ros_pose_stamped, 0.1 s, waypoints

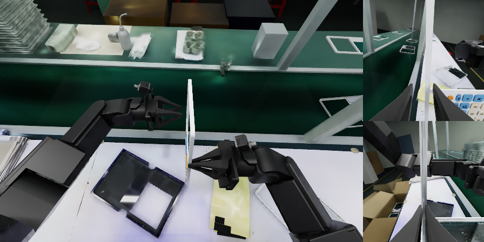R 324 -7 270, 0 100 0, 98 0 -18, 5. L 492 29 241, 1 -100 -1, -98 -2 18, 28. Base. Camera 220 23 651, 50 -1 -86, 0 -100 1
right_pose: {position: {x: 0.3240, y: -0.0072, z: 0.2703}, orientation: {x: -0.542, y: -0.452, z: -0.455, w: 0.544}}
right_gripper: {position: 0.0047}
left_pose: {position: {x: 0.4920, y: 0.0289, z: 0.2406}, orientation: {x: 0.549, y: -0.449, z: 0.454, w: 0.539}}
left_gripper: {position: 0.0280}
base: {forward: 0.0000, left: 0.0000, turn_left: 0.000}

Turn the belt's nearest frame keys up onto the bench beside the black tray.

right_pose: {position: {x: 0.3250, y: -0.0076, z: 0.2700}, orientation: {x: -0.544, y: -0.447, z: -0.455, w: 0.545}}
right_gripper: {position: 0.0000}
left_pose: {position: {x: 0.4904, y: 0.0196, z: 0.2390}, orientation: {x: 0.549, y: -0.448, z: 0.452, w: 0.541}}
left_gripper: {position: 0.0275}
base: {forward: -0.0002, left: 0.0000, turn_left: 0.000}
